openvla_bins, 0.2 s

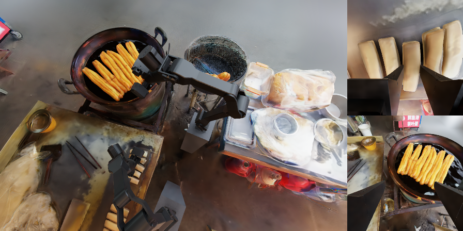R -155 -165 636, -71 -8 70, 40 -86 31, 86. L -217 284 800, 2 35 93, 40 -86 32, 27. Camera 875, 0 -34 -94

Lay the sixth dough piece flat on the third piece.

128 128 128 128 128 128 255 128 128 129 128 128 128 79
